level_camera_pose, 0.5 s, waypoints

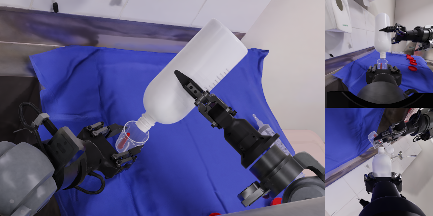R 268 478 587, -74 1 67, -56 -58 -60, 82. L 228 610 532, 65 26 71, 74 0 -68, 47. Camera 702, 31 66 68, 90 -43 0
R567619397426501567444442440082 L557652383565526571574500432047

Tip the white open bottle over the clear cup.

R571621402426500568456423453066 L557656383565526571574500432044
